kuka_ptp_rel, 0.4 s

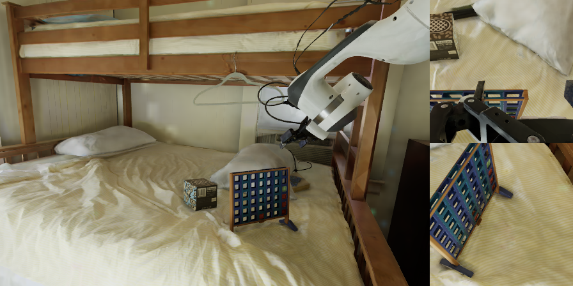R joints 43 10 -55 -128 71 182 121, 629 -232 427, 68 -26 -69, -35 -94 0, 88. Camera 193 593 609, 70 -68 -20, -69 -72 4

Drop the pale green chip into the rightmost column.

PTP_REL {A1 -0.58, A2 -0.09, A3 0.64, A4 -0.07, A5 -0.54, A6 0.22, A7 0.42}
